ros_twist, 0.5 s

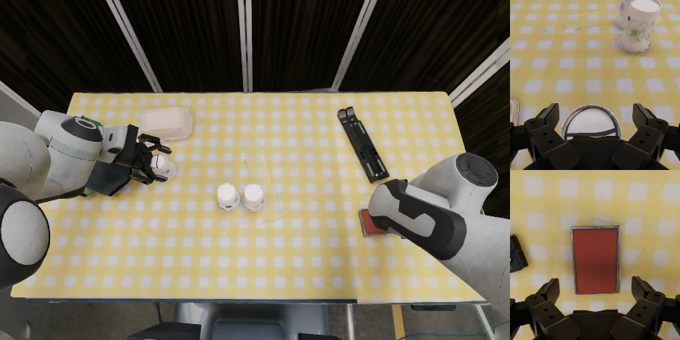R 432 -379 89, -1 0 -100, -99 -14 1, 85. L 544 283 62, 3 -71 -71, -100 -5 1, 85. Camera 224 -20 867, 37 4 -93, 7 -100 -1

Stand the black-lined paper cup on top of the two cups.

right_twist: {linear: {x: 0.000, y: 0.000, z: 0.000}, angular: {x: 0.00, y: 0.00, z: 0.00}}
right_gripper: {position: 0.085}
left_twist: {linear: {x: 0.000, y: 0.000, z: 0.002}, angular: {x: 0.00, y: 0.00, z: 0.00}}
left_gripper: {position: 0.085}
